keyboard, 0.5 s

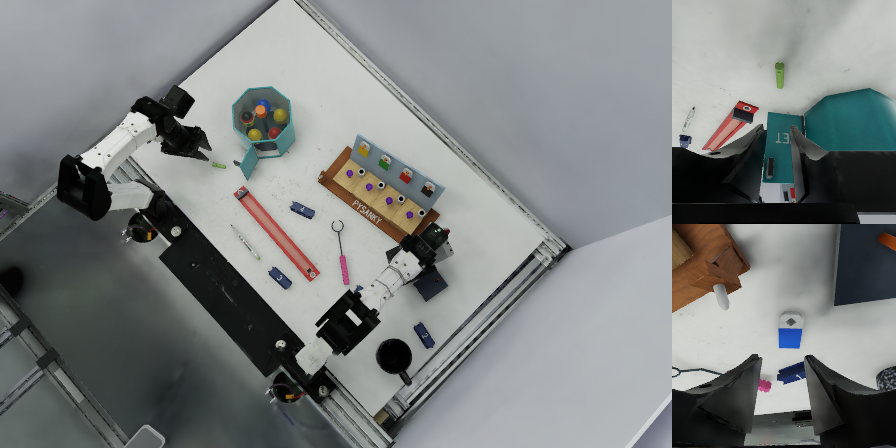R 166 1426 194, 6 100 3, 41 1 -91, 44. L -372 1384 515, 13 99 -4, 22 1 98, 27. Camera 1487, 0 98 22, 100 0 0

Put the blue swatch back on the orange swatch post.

L> x1
